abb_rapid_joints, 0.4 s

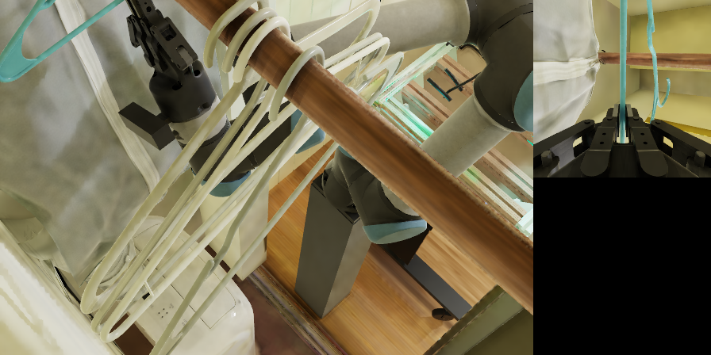R joints -206 -112 113 -78 -246 30, 354 -138 842, 0 -45 89, -2 89 45, 7. Camera 581 334 1379, -31 -33 -89, -74 67 0
MoveAbsJ [-206.2,-112.3,112.8,-77.5,-246.3,30.1], vmax, fine, tool0;
g_MoveTo 6.6;

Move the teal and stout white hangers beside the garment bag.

MoveAbsJ [-204.5,-111.5,110.0,-75.0,-244.0,28.7], vmax, fine, tool0;
g_MoveTo 0.0;
